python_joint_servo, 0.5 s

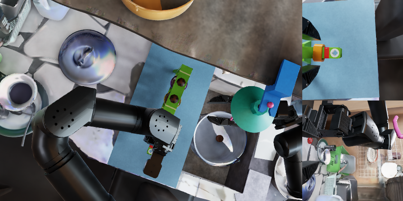R joints -41 -30 35 -104 -45 28 67, 393 57 542, -28 96 -6, 96 28 -3, 42. L joints -120 52 -135 -135 -10 -16 -62, 246 159 327, -9 0 -100, 7 100 -1, 47. Camera 217 299 1380, 16 -7 -98, 33 -94 12
right.servo_j([-0.723, -0.532, 0.607, -1.823, -0.782, 0.481, 1.175])
right.gripper.move(0.042)
left.servo_j([-2.087, 0.912, -2.358, -2.352, -0.173, -0.287, -1.080])
left.gripper.move(0.047)

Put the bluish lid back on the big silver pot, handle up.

right.servo_j([-0.729, -0.637, 0.343, -1.904, -1.026, 0.580, 1.180])
left.gripper.move(0.048)
